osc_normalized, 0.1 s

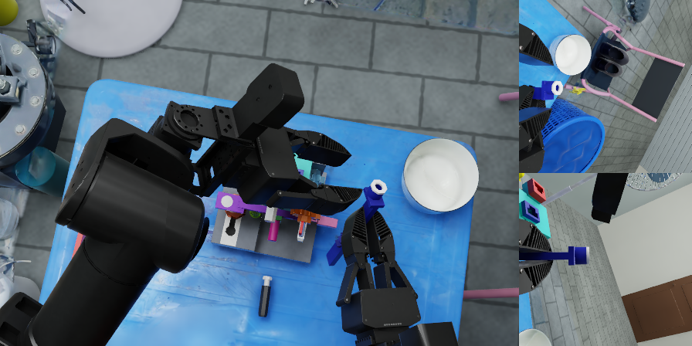R 302 -132 192, 98 13 -13, 8 -94 -34, 8. L 340 -99 270, -2 -83 -56, -91 -22 34, 47. Camera 172 0 1089, 21 0 -98, 1 -100 0

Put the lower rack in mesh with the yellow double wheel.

[-0.005, -0.006, -0.002, 0.000, 0.000, 0.000, 1.00, 0.008, 0.012, -0.001, 0.007, -0.004, 0.003, 0.02]
